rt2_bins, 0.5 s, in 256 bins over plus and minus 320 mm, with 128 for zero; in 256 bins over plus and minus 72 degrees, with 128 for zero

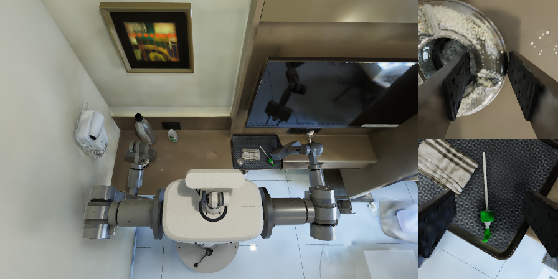R 472 -444 82, 37 21 -90, 50 -87 0, 60. L 432 399 58, 17 0 -99, -1 -100 0, 33. Camera -139 33 1461, 45 -3 -89, -2 -100 2

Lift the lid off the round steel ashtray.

0 128 128 128 128 128 128 91 128 107 126 128 130 107 197
